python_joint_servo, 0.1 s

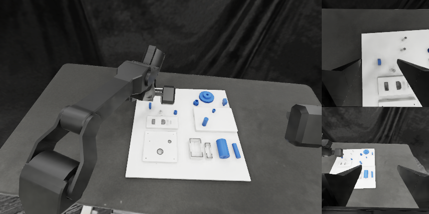R joints -1 70 74 -44 -1 0, 353 -251 286, 77 1 -64, 0 -100 0, 86. L joints -17 138 122 -45 -8 -14, 564 102 66, 49 0 -87, -1 -100 -1, 86. Camera 143 35 547, 62 3 -78, 8 -100 2
right.servo_j([-0.015, 1.218, 1.296, -0.769, -0.016, -0.008])
right.gripper.move(0.086)
left.servo_j([-0.300, 2.414, 2.129, -0.788, -0.143, -0.247])
left.gripper.move(0.086)

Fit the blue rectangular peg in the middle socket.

left.servo_j([-0.300, 2.411, 2.129, -0.784, -0.142, -0.248])
